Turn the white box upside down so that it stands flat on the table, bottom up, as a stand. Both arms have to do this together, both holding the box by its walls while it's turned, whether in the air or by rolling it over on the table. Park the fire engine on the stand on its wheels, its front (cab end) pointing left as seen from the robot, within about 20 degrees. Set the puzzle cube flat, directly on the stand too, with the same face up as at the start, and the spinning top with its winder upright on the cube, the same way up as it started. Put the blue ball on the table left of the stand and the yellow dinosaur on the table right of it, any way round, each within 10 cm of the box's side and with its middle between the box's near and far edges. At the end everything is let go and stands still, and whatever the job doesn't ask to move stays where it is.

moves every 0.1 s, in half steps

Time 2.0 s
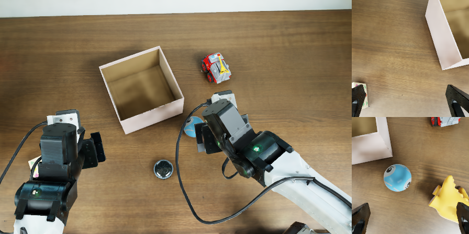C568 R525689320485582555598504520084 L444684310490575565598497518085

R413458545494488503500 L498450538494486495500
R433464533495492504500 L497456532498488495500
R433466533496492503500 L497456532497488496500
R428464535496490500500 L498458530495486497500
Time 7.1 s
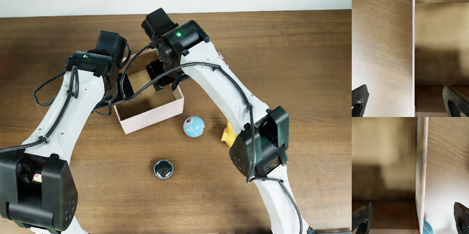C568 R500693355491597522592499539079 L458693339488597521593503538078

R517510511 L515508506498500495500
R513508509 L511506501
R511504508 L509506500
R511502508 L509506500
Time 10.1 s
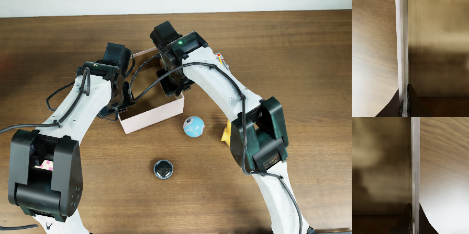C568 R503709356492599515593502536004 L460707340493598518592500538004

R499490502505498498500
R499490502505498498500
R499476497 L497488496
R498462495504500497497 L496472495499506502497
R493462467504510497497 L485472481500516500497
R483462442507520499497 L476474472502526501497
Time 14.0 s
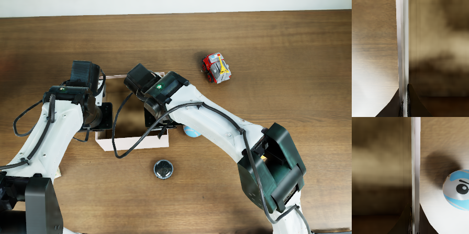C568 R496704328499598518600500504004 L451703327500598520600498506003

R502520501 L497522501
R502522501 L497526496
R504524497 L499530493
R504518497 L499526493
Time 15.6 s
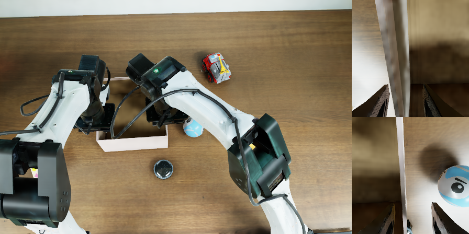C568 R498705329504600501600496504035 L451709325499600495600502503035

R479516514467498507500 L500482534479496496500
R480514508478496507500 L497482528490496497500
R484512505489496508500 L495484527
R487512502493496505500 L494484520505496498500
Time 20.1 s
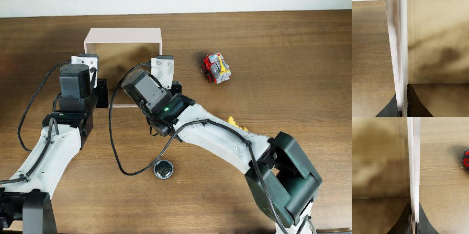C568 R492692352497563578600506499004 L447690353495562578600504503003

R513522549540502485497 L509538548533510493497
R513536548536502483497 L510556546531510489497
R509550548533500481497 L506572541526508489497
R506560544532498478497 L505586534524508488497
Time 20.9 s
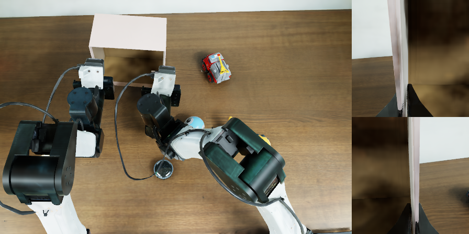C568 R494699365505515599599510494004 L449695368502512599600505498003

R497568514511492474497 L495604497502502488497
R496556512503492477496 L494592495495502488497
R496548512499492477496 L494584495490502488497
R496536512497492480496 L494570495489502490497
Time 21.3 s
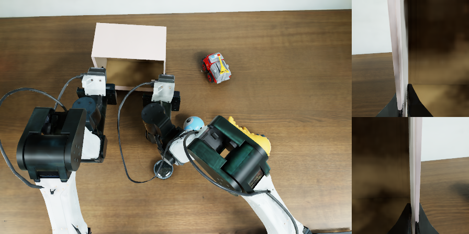C568 R494706365505510599600507495004 L449703368502509600600504498003

R496528512497492480496 L493560496489502490497
R495522513496492482496 L495554497489502490497
R495520513496492482496 L495550497491502491497
R495518513498494483496 L495548497491502491497
R497518514498494483496 L495548497491502491497
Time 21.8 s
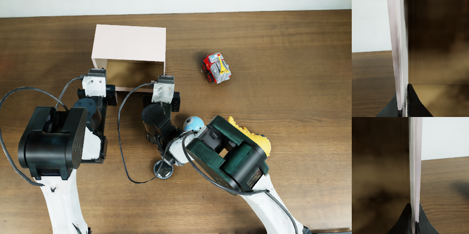C568 R494707364505511599600506495004 L449704368502509600600503498003

R497518514498494483528 L495546497491502491529
R497518514498494483528 L495546497491502491529
R495514513497492489518 L492550498489500490518
R488498514499492502500 L488552498488498489500
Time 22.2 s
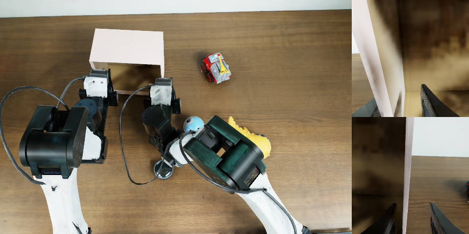C568 R495711364506513599600494495031 L450705368504509599600504495031

R486488513503492508500 L486542497489496490500
R489486512503494511500 L489524499495496493500
R492478498493496510500 L489502487487496495500
R494472481480498508500 L488488476477496497500
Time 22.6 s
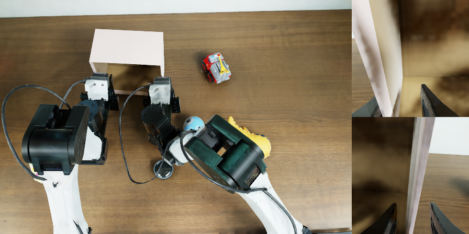C568 R494714364503519598599490498031 L450713366505520598600500495031

R493450469470500514500 L489460465469498499500
R492412464472504524500 L489428460472498501500
R488402467471506530500 L490424463471498503500
R482410470470506532500 L493436467467498503500
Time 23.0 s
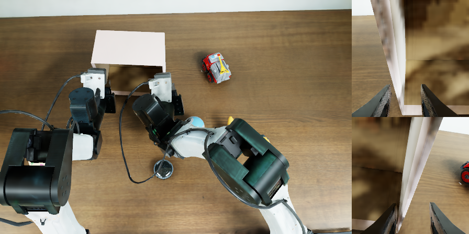C568 R497711359507545589599484500031 L450709359505546589600499495031

R476414481470506532500 L491440477467498503500
R473414486470506532500 L490424497473498504500
R474414493470508532500 L491416509476496503500
R474414498468508531500 L490418511475496505500
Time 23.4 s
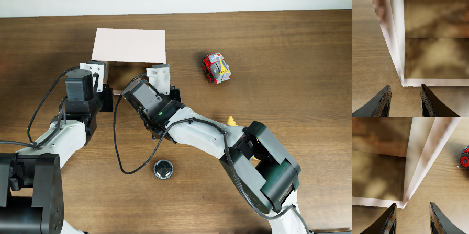C568 R495706354508567574599487501031 L450705355505570571600498495031

R481416506471508530500 L491424513478496504500
R484424510473508526500 L493426514480498503500
R486450506484506521500 L492440516494498503500
R485476503493506517500 L493462514
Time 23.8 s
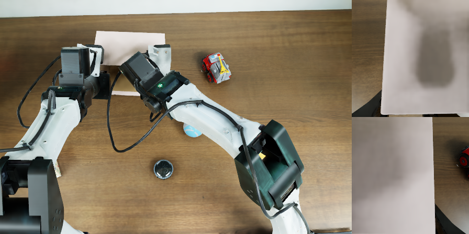C568 R494695356503577564600496500031 L450696357505578562600498495031

R493502496496504507500 L492488503
R497504496498504504500 L492494498
L494494499
L492494498
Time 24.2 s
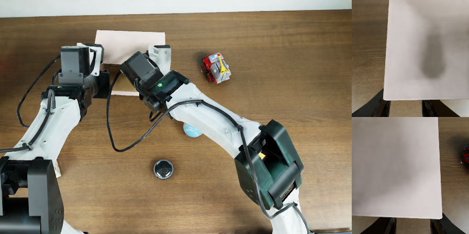C568 R493695355502578563600498499031 L450696357505578562600498495031

L493492501
L493492501
L495492502
L496490503
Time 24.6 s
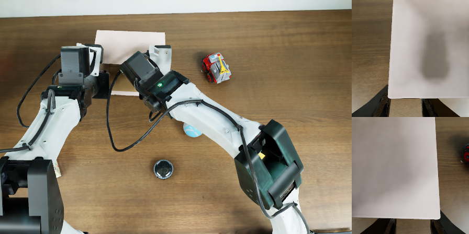C568 R493695355502578563600499498031 L449696357504579562600499496031

L497492501
L499492502
L500494500
L500494500
L500494500
L500494500
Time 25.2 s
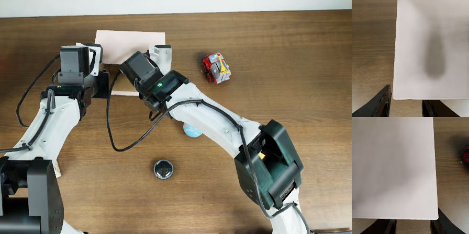C568 R493695355502578563600499498031 L449696357503578562600499496031

L500494500
L500494500
L500496500
hold
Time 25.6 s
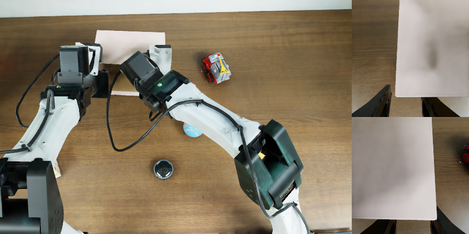C568 R493695355503578563600499498031 L449695357503578562600499496031

hold
hold
R502506513 L504506513
R507510526500502500500 L507512526
R507514526 L508514529499502502500
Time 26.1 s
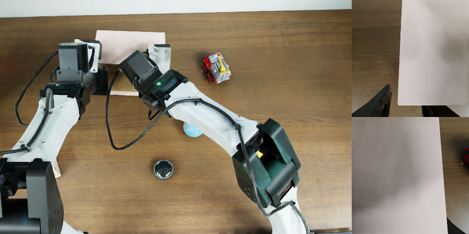C568 R493696357503578563600499497031 L449693359503576565600499496031

R512512524 L509530525
R508504515 L508538511493502501500
R501496507 L507534504493502501500
R495494504501498503468 L508528502493502501468
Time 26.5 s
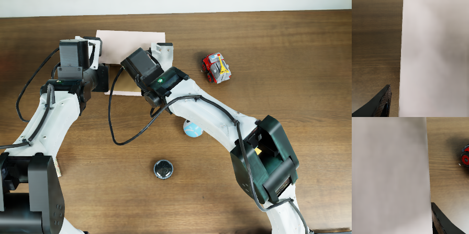C568 R494698358505578562600498496021 L449694361503576564600499496020

R495494504501498503468 L510528503493502501468
R495494504501498503490 L508528502495502502490
L506530501494502503500
L504528500494502503500
L506528501494502503500
R504496502509496496497 L504522502503502504497
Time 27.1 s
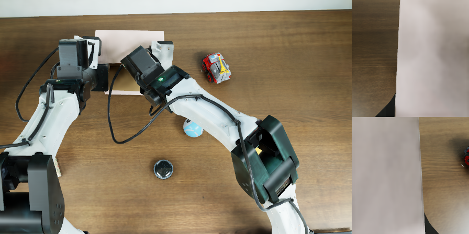C568 R494697360503577563600501495004 L449693362504576565600498497003

R503488504516496495497 L503514504510502503497
R505486503526498493497 L503512499520502501497
R506480497533498493497 L502508492527500500497
R506478492539496491497 L502510488531500501497
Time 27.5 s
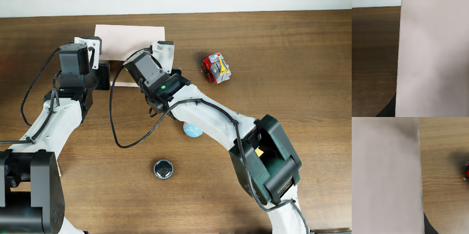C568 R494697364502567574600503495004 L449693366504564577600499496003

R506476489542496488497 L502508483532500499497
R506478489542496488497 L501512485534500500497
R506480489543498486497 L500516487534500500497
R506486492543498486497 L502522492535502498497
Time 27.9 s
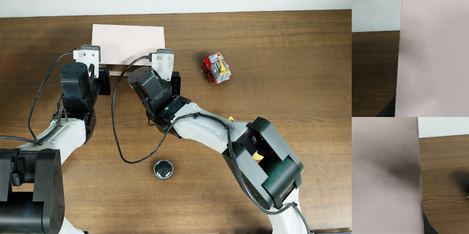C568 R493697366502545589600504496004 L449692367503542591600500497003

R508498493541500486497 L505536496531502496497
R504518493537498485497 L500556496526500498497
R496538491535496485497 L497574494523498499497
R494544490528496485497 L495578493516498499497
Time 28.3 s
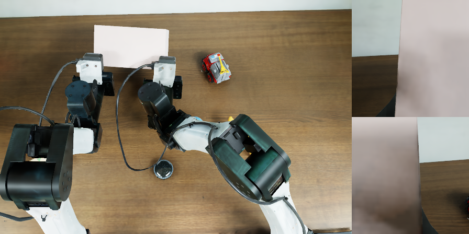C568 R495698369504520598600504495004 L450694370506515599600500494003

R490544488524494485497 L493578492510496498497
R488530480509494487497 L490564484
R487522473495494488497 L489552478491494500497
R487512468490494493497 L489538474487494502497
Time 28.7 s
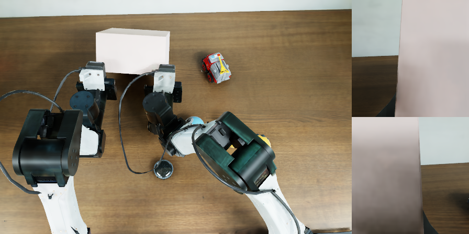C568 R495703369505513599600503494004 L450699370507509599600499494003

R486514466486494493497 L489542469486494502497
R487524452479492493517 L489552460481494501517
R485534442473492495517 L488562449477494501517
R486544427468492501512 L490570436472496501512
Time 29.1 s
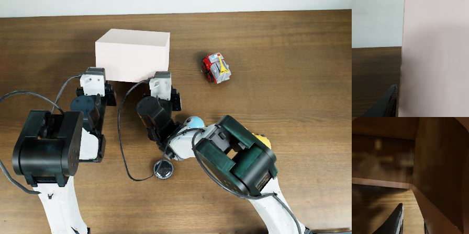C568 R495712363506528596599490497019 L449704366504515599600500496019

R490524429468498515500 L495562432476500499500
R490504432472502524500 L497558428476500499500
R484496435475502530500 L497550428479500498500
R484500440480502530500 L496540430480500499500
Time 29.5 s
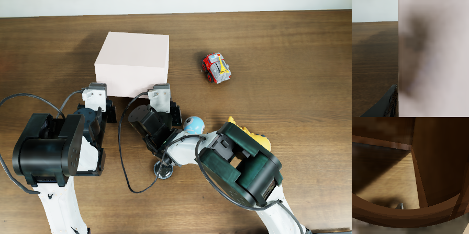C568 R495719352508546589599487498019 L449715356503529596600501496019

R485504442483502527500 L496534435481500497500
R485504447492500525500 L497524442484500496500
R487502452498500521500 L495520445486500497500
R488498458500500518500 L495512450486500497500
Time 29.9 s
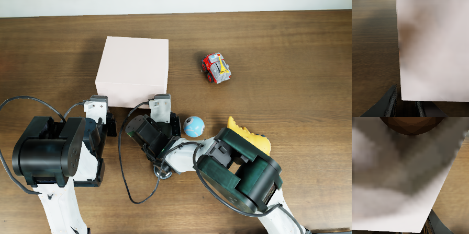C568 R495723345506551586600491498019 L449722348503539592600501496019

R490498459501500516500 L495510454488500496500
R492498455499500515500 L495502454493500496500
R495498450498498512500 L496500451496500495500
R496492444496498512500 L497496442496500495500
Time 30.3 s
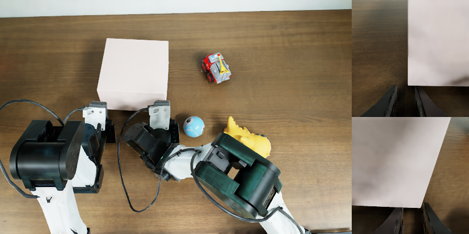C568 R494723341505550587600494497019 L448722343503541591600501496019

R497488440497498510500 L497492437496500495500
R498470447495500509505 L496474446495500497506
R499452459494500511505 L497456458496500495506
R499418468490502515511 L498420465491500495511
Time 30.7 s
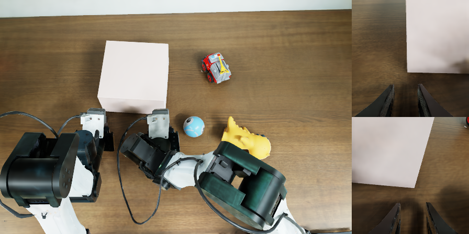C568 R495721333507554584599489499026 L448720336503548588600501496027

R495390470484504517509 L498400465486500497508
R484374474476504524511 L497380471484500496511
R467366481473504534507 L496374487484498496507
R466404487482504534500 L495404504
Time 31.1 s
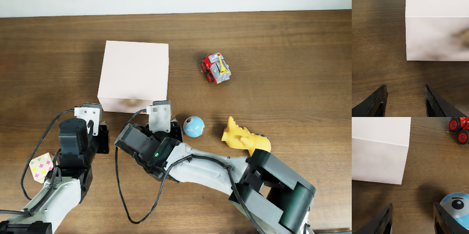C568 R496705329510565575599486499039 L448706330503563578600501495039

R470444493492504532500 L495436513509498496500
R483478493495504522500 L496482503505498496500
R493486492496502516500 L497498494
R492484494499502515500 L497496496
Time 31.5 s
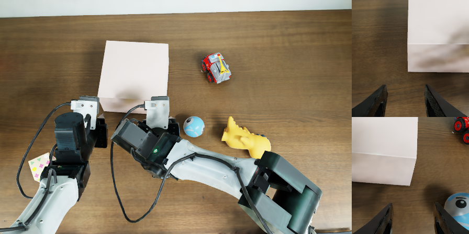C568 R494703329506568573600492499039 L448701331503561579600501495039

R493482496499502515500 L497496496
R495482497500502513500 L500496496
R496484498502502510500 L500494496
R499490497 L502498496
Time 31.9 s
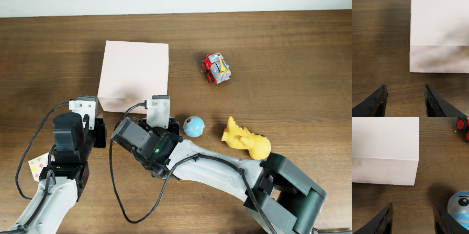C568 R493701329503568573600498498039 L447700331502560580600501496039

L502502496
L504504497
R503504499 L502504496
R503504499 L502504496
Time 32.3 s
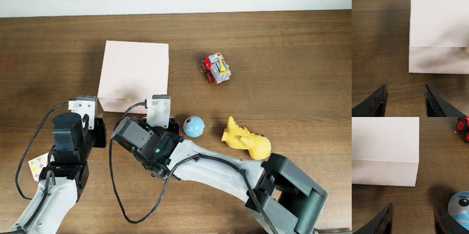C568 R492700329503568574600499497039 L448700331503560580600500496039

R504504500 L501504498
R504504500 L499504497
R503504499 L499504497
L499504497
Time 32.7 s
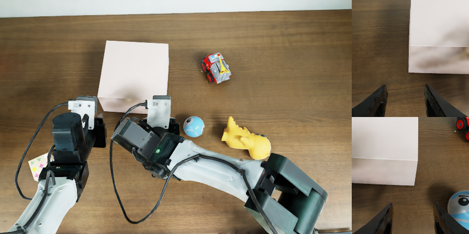C568 R493701328503568573600499497039 L448700331503560580600500496039

L499504497
L501504498
L499504497
L499504497
L499504497
L501504498
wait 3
R515498497495496493500
R528498494490492484500
R545494487482484475500
R557492489476480472500
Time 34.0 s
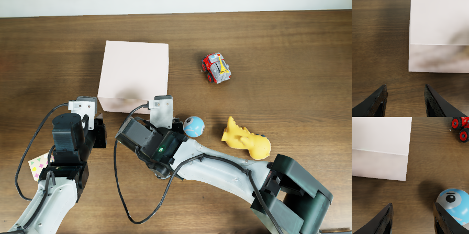C568 R497700327506572570599489503039 L448700331503560580600500496039

R565492489473476470509
R563494488470472471509
R563498483467468472512 L490502486496494500500
R564500481466466473508 L479502471490490502500
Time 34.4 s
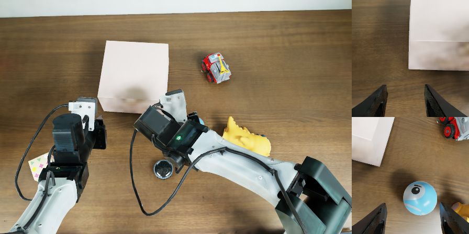C568 R509698325510580559595475517053 L447702329503563578600499496039

R565500480465464477511 L468496458488484501508
R563500479464462479507 L460488461490480502508
R564500477462460482511 L452488454490476502515
R564502477463458485508 L448490448487474500511
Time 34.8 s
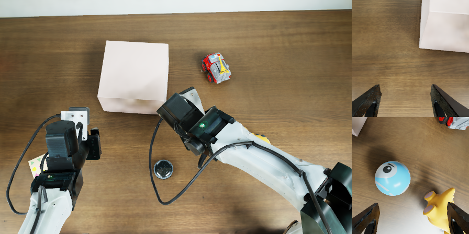C568 R521696323512588546588469536067 L442703320497571571600500505055

R567502476463456490512 L445486446487474500516
R566500473462454491508 L445484449488474498511
R567500472462452496512 L445478453489474499515
R565500471463450501509 L446472456491474500510
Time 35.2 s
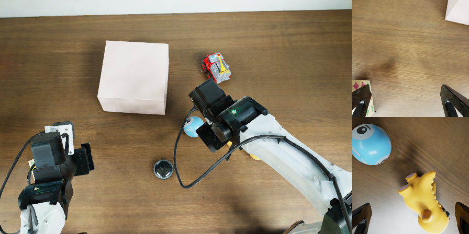C568 R535695321509594532578473556083 L434705307489581558598500519075

R568500470465448507506 L446466461494476499512
R566498469466446509500 L444462464494476499507
R535500476475456509500 L460462486500486500500
R527502478480458512500 L467466494502490501500
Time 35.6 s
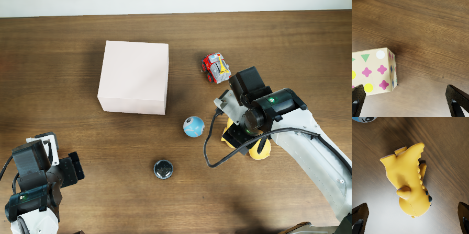C568 R547693319503598520566483573087 L427705298483586549595500532084

R527504478481462515500 L471470491500492500500
R537502476481466515500 L468472488500492500500
R521502482485472515500 L473470500504496502500
R511506483488472514500 L478470504504498502500
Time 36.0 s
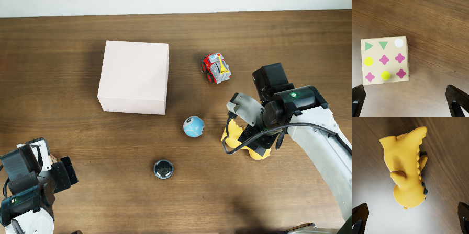C568 R554693317496599514557490582087 L423705294482588544593500538084

R509510482490476515500 L480474503504498502500
R511510483488478514500 L478476502502496501500
R508508484491482513500 L480476503
R505508487491484513500 L481476506502498501500
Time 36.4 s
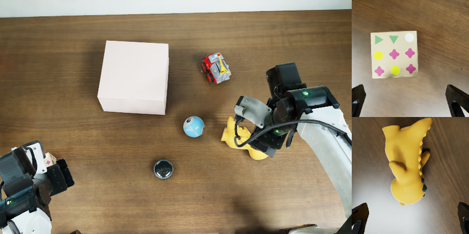C568 R557694316492599512550494587087 L421706292482589541591500541084

R504508484491486513500 L481476506502498501500
R505508487491486513500 L481478506
R503510486491488513500 L483478507504498502500
R498508487492490511500 L486476510
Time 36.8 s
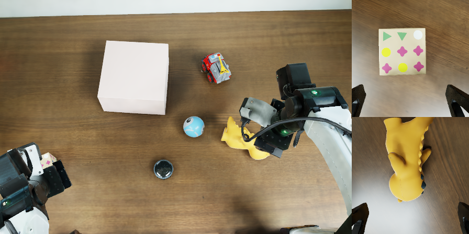C568 R560695316488599510545496589087 L419706290481590539590500543084

R493508487491494509500 L489476512
R490506488492496507500 L491476513
R490506488492498507500 L490476515
R489506490492498507500 L490476515
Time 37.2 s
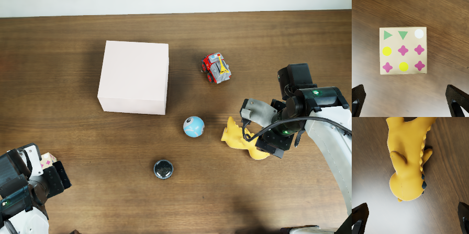C568 R560695315487599509543497590087 L419706290481590539590500543084

R490506488492500507500 L490476515
R492506494495500506500 L494480512
R495506497495500504500 L496488507
R499506497 L499496502
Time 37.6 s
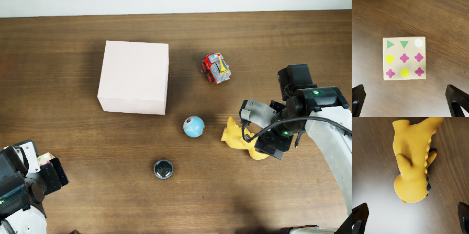C568 R559695315485599508543500590087 L418703292481589541590500543084

R501506498
R500504500
hold
hold
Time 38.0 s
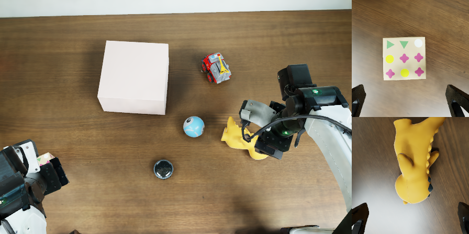C568 R559695314484599506543501590087 L418703292481589541591500543084

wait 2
R498528504 L493526514
R495554506 L484552526500496500500
R495556502 L490558520
R493562501 L501582503489496492500
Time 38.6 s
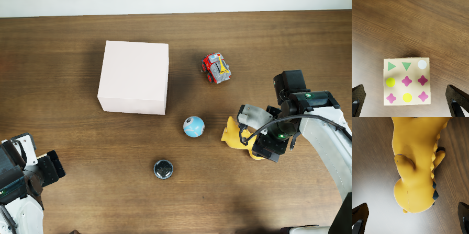C568 R559703314484599505543502590087 L414707298479587544590500543084

R491568509 L499586506492496494500
R491554504 L503572499492498494500
R489556499496502498495 L512564486489498494500
R489556508500502500494 L510552489493498496500
